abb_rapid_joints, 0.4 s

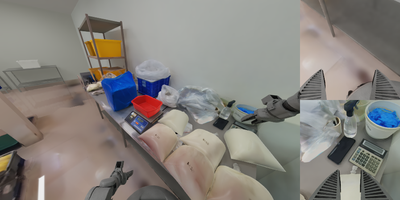R joints -62 -83 34 -79 100 -78 -22, 487 -659 197, 48 -17 -86, -34 -94 -1, 50. L joints 84 0 0 -113 0 48 0, 344 232 -226, 51 1 -86, 0 -100 -1, 119. Base. Camera 50 25 623, 86 1 -51, 1 -100 0
T_ROB_R: MoveAbsJ [-62.2,-83.2,33.6,-79.1,99.6,-77.9,-22.3], vmax, fine, tool0;
T_ROB_R: g_MoveTo 49.8;
T_ROB_L: MoveAbsJ [84.2,0.0,0.0,-113.3,0.5,48.3,0.1], vmax, fine, tool0;
T_ROB_L: g_MoveTo 119.1;
Set_base [0.0,0.0,0.0];

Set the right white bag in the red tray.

T_ROB_R: MoveAbsJ [-55.4,-88.2,18.1,-75.4,97.6,-75.0,-13.9], vmax, fine, tool0;
T_ROB_R: g_MoveTo 50.6;
